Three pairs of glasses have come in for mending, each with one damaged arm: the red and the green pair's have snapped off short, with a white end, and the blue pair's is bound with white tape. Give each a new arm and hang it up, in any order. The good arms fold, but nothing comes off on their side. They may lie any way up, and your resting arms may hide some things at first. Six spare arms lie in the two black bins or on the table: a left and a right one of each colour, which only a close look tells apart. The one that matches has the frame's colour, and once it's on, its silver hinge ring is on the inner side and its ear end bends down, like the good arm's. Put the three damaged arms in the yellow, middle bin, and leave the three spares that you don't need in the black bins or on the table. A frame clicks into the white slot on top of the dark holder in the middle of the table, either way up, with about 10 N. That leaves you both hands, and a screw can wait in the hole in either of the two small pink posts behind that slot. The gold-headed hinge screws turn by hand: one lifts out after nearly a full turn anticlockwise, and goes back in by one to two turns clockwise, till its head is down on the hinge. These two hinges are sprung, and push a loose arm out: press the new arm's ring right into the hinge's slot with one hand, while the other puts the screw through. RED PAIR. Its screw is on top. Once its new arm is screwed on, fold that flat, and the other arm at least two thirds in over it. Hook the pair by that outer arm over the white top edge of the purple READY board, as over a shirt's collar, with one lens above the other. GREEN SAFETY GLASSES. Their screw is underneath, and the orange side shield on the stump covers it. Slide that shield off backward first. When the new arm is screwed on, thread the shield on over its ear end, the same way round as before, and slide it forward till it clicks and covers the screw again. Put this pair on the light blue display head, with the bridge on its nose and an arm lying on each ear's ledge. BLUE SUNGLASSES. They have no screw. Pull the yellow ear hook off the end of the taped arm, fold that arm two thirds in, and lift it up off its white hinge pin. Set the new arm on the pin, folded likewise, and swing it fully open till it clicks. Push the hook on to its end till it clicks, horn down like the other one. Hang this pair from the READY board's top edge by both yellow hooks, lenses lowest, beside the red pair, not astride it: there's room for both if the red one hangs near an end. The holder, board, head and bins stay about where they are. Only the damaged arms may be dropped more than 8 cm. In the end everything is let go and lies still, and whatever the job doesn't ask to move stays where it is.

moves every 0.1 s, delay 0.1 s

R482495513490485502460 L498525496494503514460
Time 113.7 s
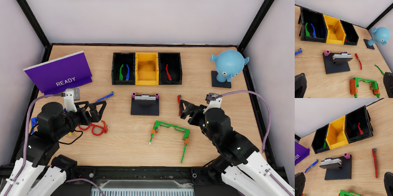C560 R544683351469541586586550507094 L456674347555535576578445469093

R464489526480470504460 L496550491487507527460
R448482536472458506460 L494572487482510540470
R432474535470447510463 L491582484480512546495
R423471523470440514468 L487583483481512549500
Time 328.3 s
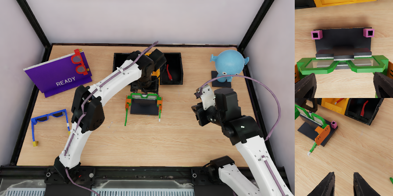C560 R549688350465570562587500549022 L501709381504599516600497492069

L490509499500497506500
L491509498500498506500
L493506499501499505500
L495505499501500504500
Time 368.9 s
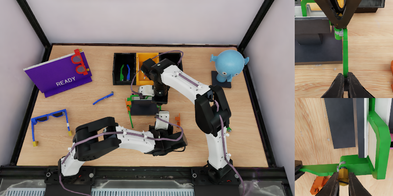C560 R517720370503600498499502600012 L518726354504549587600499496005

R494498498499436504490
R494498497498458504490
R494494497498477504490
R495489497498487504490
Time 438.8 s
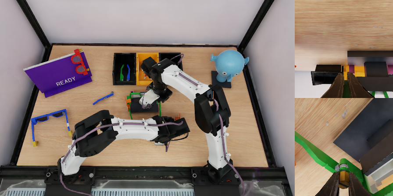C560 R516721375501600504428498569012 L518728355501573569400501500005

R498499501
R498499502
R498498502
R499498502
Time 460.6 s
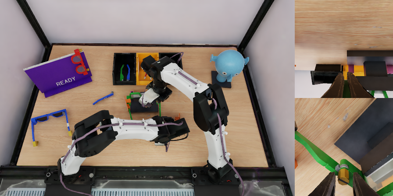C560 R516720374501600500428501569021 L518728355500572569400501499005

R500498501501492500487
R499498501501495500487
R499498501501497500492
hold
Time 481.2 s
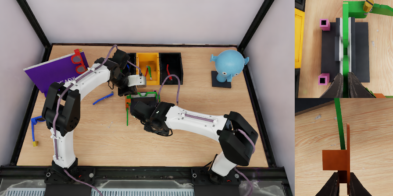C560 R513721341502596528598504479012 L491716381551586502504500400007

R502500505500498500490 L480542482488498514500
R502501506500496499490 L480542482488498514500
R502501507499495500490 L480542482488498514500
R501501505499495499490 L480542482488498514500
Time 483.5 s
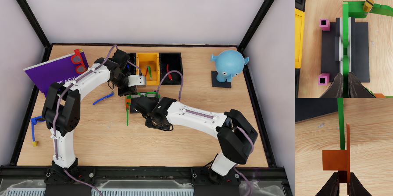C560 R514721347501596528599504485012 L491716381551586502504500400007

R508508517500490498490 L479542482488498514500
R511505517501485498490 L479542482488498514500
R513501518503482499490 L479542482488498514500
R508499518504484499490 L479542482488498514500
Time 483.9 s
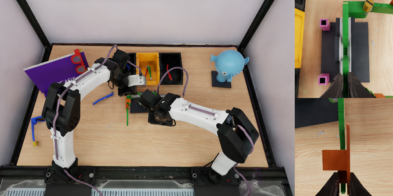C560 R516722351499596527600503493012 L491716381551586502504500400007

R502496517505488500490 L479542482488498514500
R497494522507493501490 L479542482488498514500
R495492526508497502490 L479542482488498514500
R493491530509499503490 L479542482488498514500
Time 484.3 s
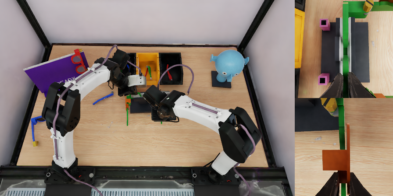C560 R518722355496596528600503504012 L491716381551586502505500400007

R492490535510501503490 L479542482488498514500
R491488536510501503490 L479542482488498514500
R490486537511501503490 L479542482488498514500
R490485537511501503490 L479542482488498514500
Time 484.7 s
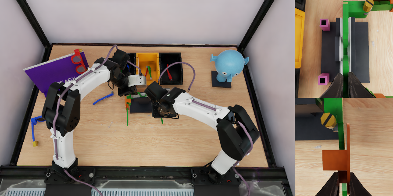C560 R519722359496596529600503504012 L491716382551586503505500400007

R489485538512502504490 L479542482488499514500
R490485537511502504490 L479542482488499514500
R490486536510502504490 L479542482488499514500
R490485538510502504490 L479543479487499514500
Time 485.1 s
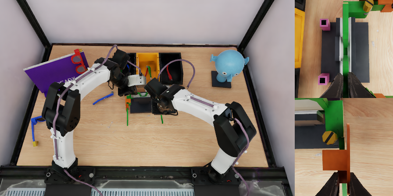C560 R518722363496596529600503505012 L491716382551586503505500400007

R490485539511503504490 L480543477486499514500
R490482542513503505490 L480544473484500514500
R489479544516504505490 L480544469483500514500
R489476545517504506490 L480545466482500514500
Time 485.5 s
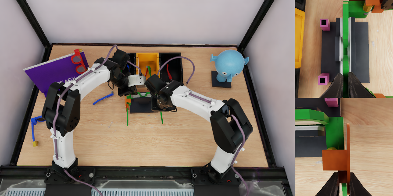C560 R518723367496596529600503504012 L491716382551586503505500400007

R489474547519504506490 L480544465481501514500
R489474545518504506490 L480545465481501514500
R488474545519504506490 L480544465481501514500
R489474545519505506490 L480544465481501514500
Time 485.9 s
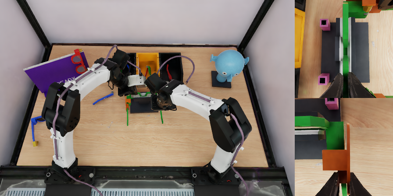C560 R518723368496596529600502505012 L491716382551586503505500400007

R488474544519505507490 L480544465481501514500
R490480534515504505490 L480544471484500514500
R491484527511503504490 L480543475485500514500
R492488521509502504490 L480542478487500514500
R493491516507502503490 L480542481488500514500
R494493513505501503490 L480542483489499514500
R494494511504501502490 L480542483489499514500
R495496508503501502490 L480542483489499514500
R496497506502501502490 L479542482488499514500
R496498503501500501490 L479542482488499514500
R497500501499500501490 L479542482488499514500
R497501498 L480542482488499514500
R498501498498500500490 L479542482488499514500
R498501498 L479542482488499514500
R498501498 L480542482488499514500
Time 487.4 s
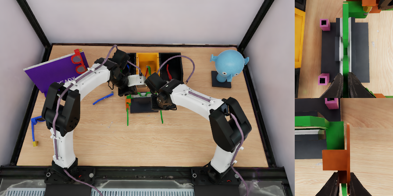C560 R518723368496596528600503505012 L491716382551586503505500400007

R498501498 L479542482488499514500
R498501498 L479542482488499514500
R498501498 L479542482488499514500
R498501499 L479542482488499514500
L479542482488499514500
L479542482488499514500
L479542482488499514500
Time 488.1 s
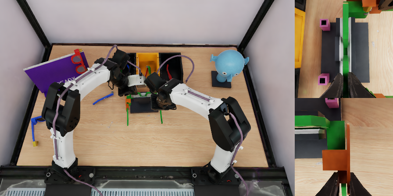C560 R518723368497596527600502505012 L491716382551586503505500400007

L480542482488499514500
L483535485490499512500
L486528488492499509500
R500500500500500500516 L489521491494499507500
R500500500500500500516 L493514494496500505500
R500500500500500500514 L496507497498500503500
L499501500500500500500
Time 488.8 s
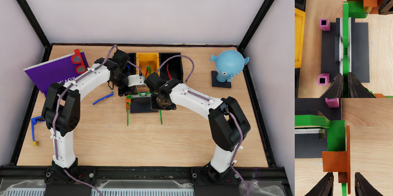C560 R518723368496596527600502505026 L491716382551586503505500400007

R501486497 L500501500500500500510
R502472493 L499501500500500501510
R507458497499500501500 L498501500500500501509
R513449500499499502500 L499499500
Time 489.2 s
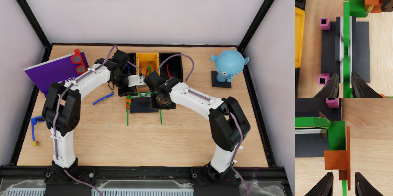C560 R518720368497596526600502504026 L490717382550586503505500400016

R524443513496499505500 L500499500
R534443523494498506500 L502501500
R539448531491496507500 L503502500
R536457529489493507500 L503504500
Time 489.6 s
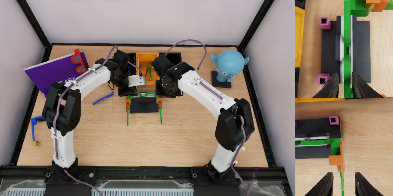C560 R522702376490596527600510501026 L491717382550586503505500400016

R528476532482489513500 L502503499
R523487536478487519500
R507513533477486529474
R491536523479486536474
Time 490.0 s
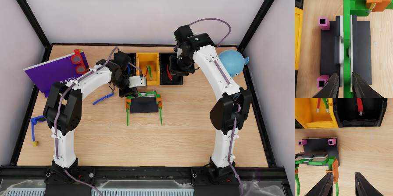C560 R533692395476595518597524501020 L491718382550587503505500400016

R472552497482486533487 L500498499
R459551487489488530500
R452552484496491526500 L500498499
R451552489502494523500 L500498499
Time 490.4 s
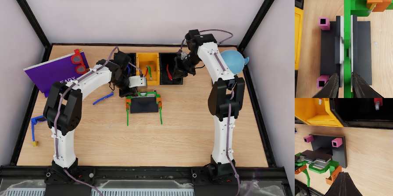C560 R531709396451587496587548498000 L491718382550587503505500400016

R454539496506496519500
R457524503509497516500
R469505509510498512500
R480498507508499509500
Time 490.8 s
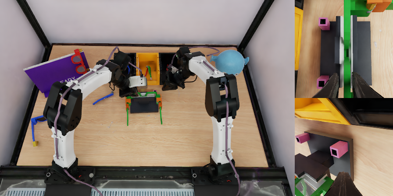C560 R520725393441580492580559500000 L491718382550587503505500400016

R489497502504499506500
R493497498502499505500
R494497495500499504500
R494497494500499504500
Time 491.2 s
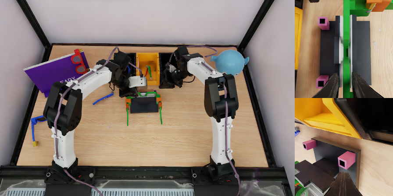C560 R518725395438578497578562503000 L491719382550587503505500400016

R495497494500499503500 L500498501
R496495496 L501498501
R497493498 L501498501
R498492500 L501498501
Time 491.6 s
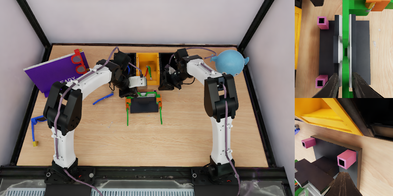C560 R517727394436577495577564502000 L491719381550587502505500400016

R499493500 L501498501
R500496501 L501498501
L501498501
R501502500 L501498501
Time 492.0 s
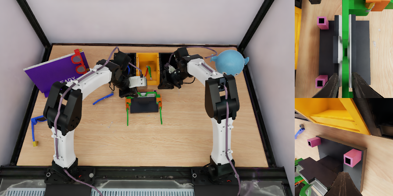C560 R516724394435576497576565504000 L491719381550587502505500400016

R501502500 L500498501
R501502500 L500498502
R501502500 L500498502
R501502500 L500498501
R501502500 L500498502
R501502500 L500498501
R501502500 L500498501
R501502500 L500498501
R501502500 L500498501
L500498501
R501502500 L500498501
R497507499 L500498501501499500483
R493512498 L500498501501499500483
R489517498499499499500 L500498501501500500492
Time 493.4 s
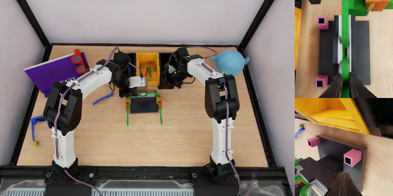C560 R516724394435576496576565504000 L491719381550587502505500400007

R486522498 L500499501500500500494
R488525498 L500499501500500500494
R490524500 L500498501500500500494
R497524499498502497500
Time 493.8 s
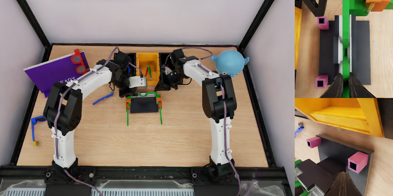C560 R512727393435576495576565505000 L491719381550587502505500400007

R502525498497502496500
R504523497497502496500
R506524496496502495500
R506523495496502495500
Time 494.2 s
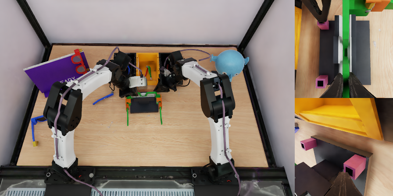C560 R512730392437577494577564504000 L491719381549587502505500400007

R507522496497501494500
R506521496497501495500
R507524495496501494500 L502499500
R509526494496502493500 L502500499
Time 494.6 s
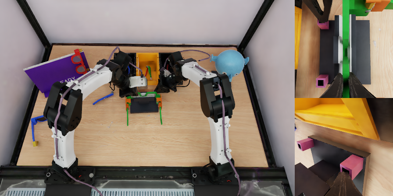C560 R512731392437577494577563503000 L491718381549587503505500400007

R510529493495502492500 L502500499
R511531492494502492500 L502500499
R510530492494502492500 L502500499
R510530492494502492500 L502500499
R510530492494502492500 L502500499
R510530491494502492500 L502500499
R510530491494502492500 L502500500
R510530492494501492500
R510530492495501492500 L502500500
R510530492495502492500 L502500500
R510530491494502492500 L502500500
R510530492494502492500
R510530492494502492500
R510530492495501492500 L502500500
R510530492494501492500
R510530492494502492500 L502500499
R510530492494502492500
R510530491494502492500
R510530492494502492500 L503496501501500498494
R510530492494502492500 L504493502502500497494
R510530492495501492500 L506490503502500496494
R510530492495501492500 L507487504503501495494
R510530492494502492500 L508484505504501494494
R510530492494502492500 L510481506505501493494
R510530492494502492500 L511478507505501492494
R510530491494502492500 L513475507506501491494
R510530492494502492500 L512473507505501492494
R510530492495501492500 L511471506505501492494
R510530492495501492500 L507473504503501495494
R510530492494502492500 L501478501502500498494
R510530491494502492500 L497474499501500501494
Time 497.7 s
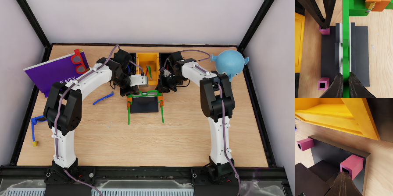C560 R512731392437577494577563503000 L493715382553585502504499400007

R510530492494502492500 L490475498501498506494
R510530492495501492500 L490479497501498506494
R510530492495501492500 L488488495500498507494
R510530491495501492500 L487498494500498507494
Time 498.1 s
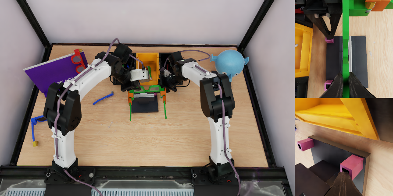C560 R512731392437577494577563503000 L495707383555584502504500400007

R510530492495501492500 L487500495500498507494
R510530492495501492500 L488499497501498506494
R510530491495501492500 L488499498501498506494
R510530491495501492500 L489499499502498506494
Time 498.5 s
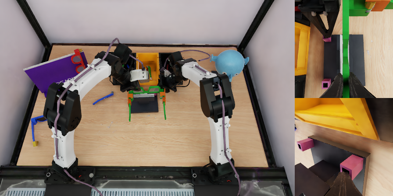C560 R512731392437577494577563503000 L494707382554584500504498400007

R510530491495501492500 L491499500502499505494
R510530492495501492500 L493501501502499504494
R510530491495501492500 L495503501501499503494
R510530492495501492500 L498504501
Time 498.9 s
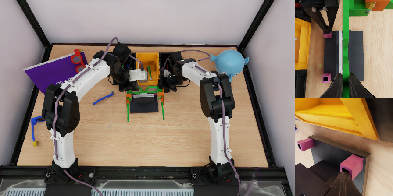C560 R512731392437577494577563503000 L492706381551586502505500400007

R510530492495501492500 L499503500
R510530491495501492500 L500503500
R510530492495501492500 L500502499
R510530491495501492500 L501502499
